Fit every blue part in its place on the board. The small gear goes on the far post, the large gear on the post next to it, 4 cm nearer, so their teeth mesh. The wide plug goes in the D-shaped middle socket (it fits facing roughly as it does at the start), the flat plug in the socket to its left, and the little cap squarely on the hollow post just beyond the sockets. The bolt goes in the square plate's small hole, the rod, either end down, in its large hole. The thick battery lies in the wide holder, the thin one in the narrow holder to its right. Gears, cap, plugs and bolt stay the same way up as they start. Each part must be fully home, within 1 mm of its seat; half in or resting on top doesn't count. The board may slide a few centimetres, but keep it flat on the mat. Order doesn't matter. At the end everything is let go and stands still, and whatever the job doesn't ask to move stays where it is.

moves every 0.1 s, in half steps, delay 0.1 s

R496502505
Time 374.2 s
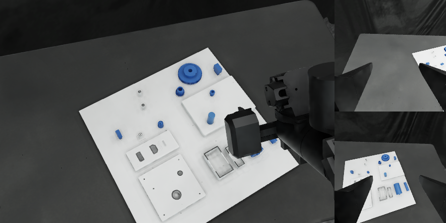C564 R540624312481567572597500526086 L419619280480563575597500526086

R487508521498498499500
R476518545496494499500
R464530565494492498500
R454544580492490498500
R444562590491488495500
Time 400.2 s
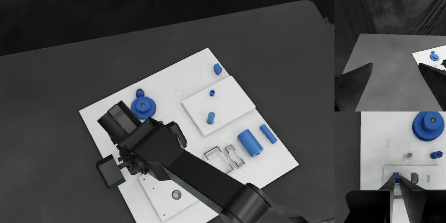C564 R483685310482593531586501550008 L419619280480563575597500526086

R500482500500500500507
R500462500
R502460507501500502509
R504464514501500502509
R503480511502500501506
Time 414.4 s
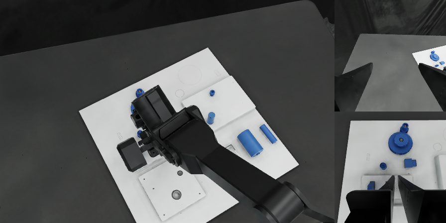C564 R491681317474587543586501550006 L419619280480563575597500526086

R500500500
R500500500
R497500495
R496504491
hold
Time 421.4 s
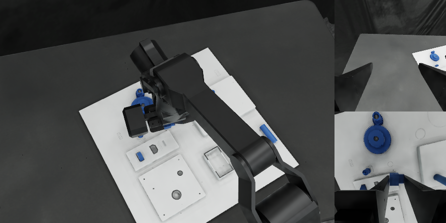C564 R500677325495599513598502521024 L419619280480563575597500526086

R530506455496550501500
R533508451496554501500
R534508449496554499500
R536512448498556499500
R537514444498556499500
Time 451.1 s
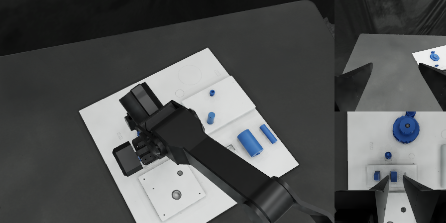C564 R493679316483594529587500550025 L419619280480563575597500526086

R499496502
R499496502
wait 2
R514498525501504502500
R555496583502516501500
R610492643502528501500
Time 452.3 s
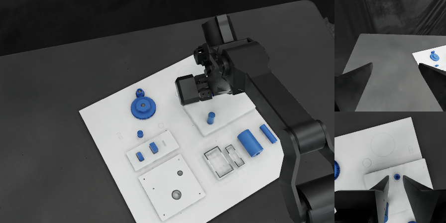C564 R527679350491594533597500525025 L419619280480563575597500526086

hold
hold
hold
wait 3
R501510502
R501516502
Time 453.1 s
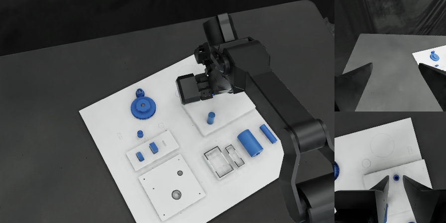C564 R526679350490594533597501526025 L419619280480563575597500526086

R502522501
R502518499
R502514499
R500510500
R500504500500500500481
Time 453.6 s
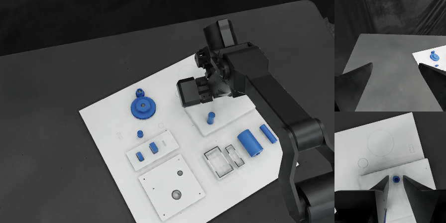C564 R527683350490594533597501526025 L419619280480563575597500526086

R500502500500500500481
R500500500500500500493
hold
R500484500
R500468500
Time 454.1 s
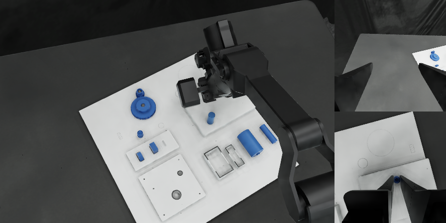C564 R526683350490594533597501526009 L419619280480563575597500526086

R498466493
R495472488
R496486491
R499496496
hold
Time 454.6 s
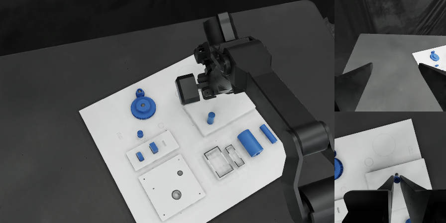C564 R526677349490594533596501527009 L419619280480563575597500526086

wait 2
R496500493
R478498475500496500500
R459498448500492500500
R443498425500488500500
R438500405500484500500
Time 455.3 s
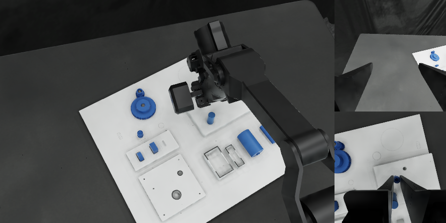C564 R519676340489594533595501531009 L419619280480563575597500526086

R439504388500482500500
R446508380500482500500
R458512379500482500500
R471514387500484500500
R481514401500486500500
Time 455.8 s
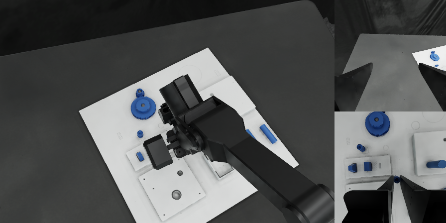C564 R507678311484594531589500546009 L419619280480563575597500526086

R489514424500490500500
R495510453499494502500
R499504481
hold
hold
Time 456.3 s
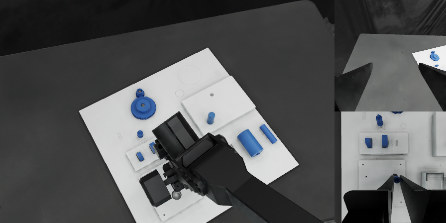C564 R506679301482594530587501550009 L419619280480563575597500526086

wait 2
R500504500
R500506500
R499508498
R499508498
R500508500
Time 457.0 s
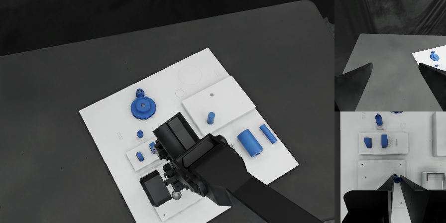C564 R506680301482594530587501550009 L419619280480563575597500526086

R500510500
R502512499
R501512498
R500510500
R500512500
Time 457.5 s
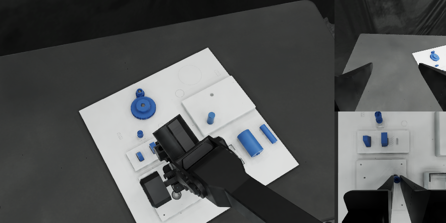C564 R506682301482594530587501550009 L419619280480563575597500526086

R501510498
R501510498
R501510498
R502508499
R500500500
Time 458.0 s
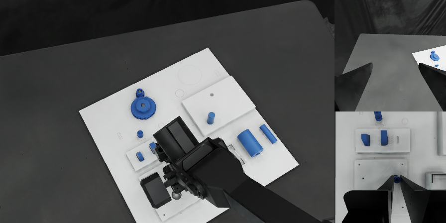C564 R506684301481593531587501550009 L419619280480563575597500526086

hold
hold
hold
hold
R498500499502500501511
R500500500502500501511
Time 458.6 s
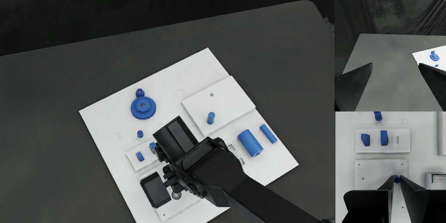C564 R506684301482593530587501549012 L419619280480563575597500526086

R502486499500500500508
R500470500
R503466505500500500507
R505472510502500501508
R504482507502500501505
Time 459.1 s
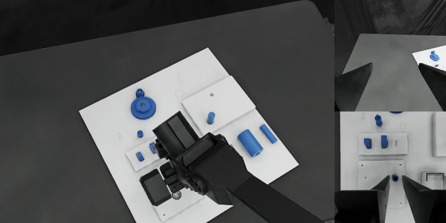C564 R507679302482594530587501549029 L419619280480563575597500526086

R501494502
hold
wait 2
R502496509500502500500
R508492529496506499500
R517486555493512496500
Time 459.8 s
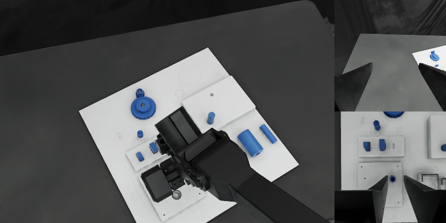C564 R507677304483594530588501548029 L419619280480563575597500526086

R530484575489516495500
R542484585487520494500
R551486588487520494500
R557490583487520494500
R556494571487518494500
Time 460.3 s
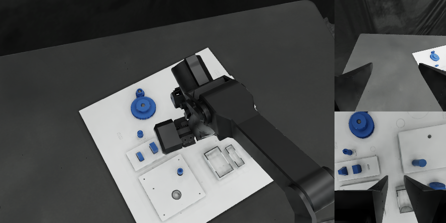C564 R518674325492597522595501532029 L419619280480563575597500526086

R549496552490514497500
R531500530494508498500
R511500512
hold
hold
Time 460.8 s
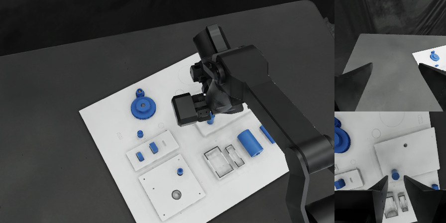C564 R525674332495598518597500526029 L419619280480563575597500526086

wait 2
R499512502
R499524502
R502532501
R502532501
R500524500
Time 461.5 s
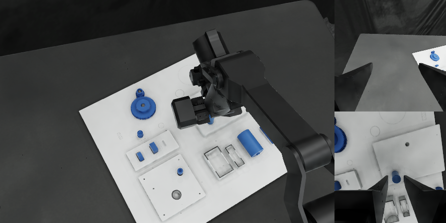C564 R525679332495598518597500526029 L419619280480563575597500526086

R500516500
R499508502
R500506500500500500479
R500504500498500499479
R500500500500500500492
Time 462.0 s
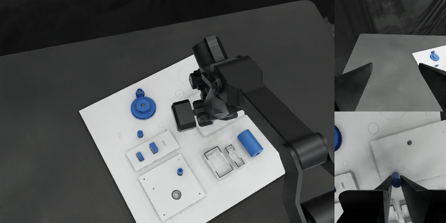C564 R524681332495598517597501526013 L419619280480563575597500526086

R500500500500500500495
R500486500500500500495
R500468500500500500495
R493438481
R485414464
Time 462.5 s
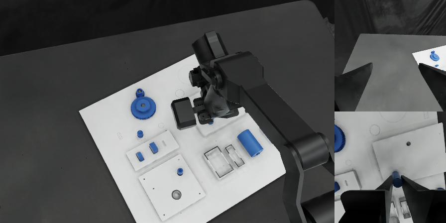C564 R524675331495598517596501526013 L419619280480563575597500526086

R489442474
R498482493
hold
hold
hold
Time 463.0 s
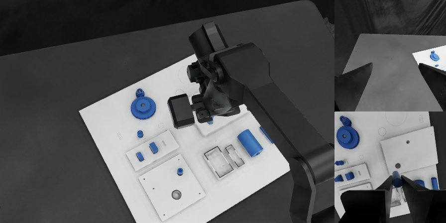C564 R523668328494598517597501526013 L419619280480563575597500526086

hold
R491500489
R469504464500494500490
R442510427500486500490
R428516398500480500490
R430520377500476500490
